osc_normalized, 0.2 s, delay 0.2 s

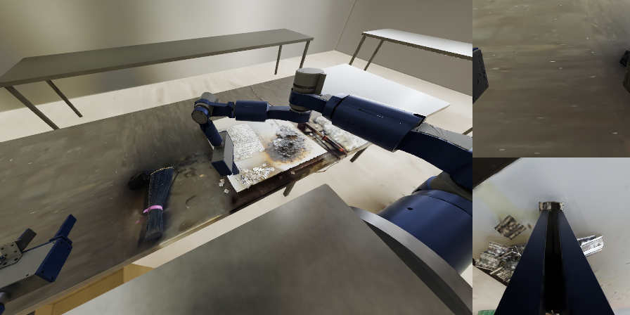R 459 -189 47, -15 -31 -94, 89 -45 1, 0. L 450 398 135, 93 0 -36, -1 -100 -1, 86. Base. Head -25 50. Camera 114 -28 594, 58 -28 -76, -42 -91 0

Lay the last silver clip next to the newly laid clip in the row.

[0.005, 0.002, 0.070, 0.176, -0.094, 0.004, -0.87, 0.000, 0.000, 0.000, 0.000, 0.000, 0.000, -1.00, 0.000, 0.000, 0.000, 0.000, 0.000]
